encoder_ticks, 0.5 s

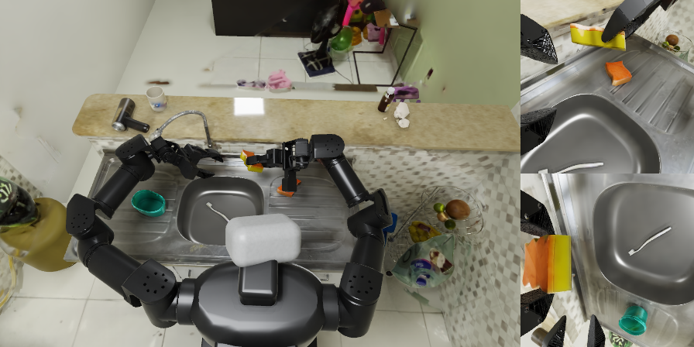R joints -70 -23 47 -71 48 -61 47, 565 42 339, 28 67 -69, -30 74 60, 62. L joints -80 61 -75 -84 6 -30 -58, 545 181 338, 24 -62 -74, -55 55 -64, 56. Camera -172 -10 1349, 57 2 -82, 4 -100 0
1257,1785,2587,1235,2599,1350,2585,62,1141,2745,1194,1087,2121,1710,1390,56

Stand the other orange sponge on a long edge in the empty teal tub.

1253,1922,2634,1460,2792,1314,2254,56,1141,2745,1194,1087,2121,1710,1390,55
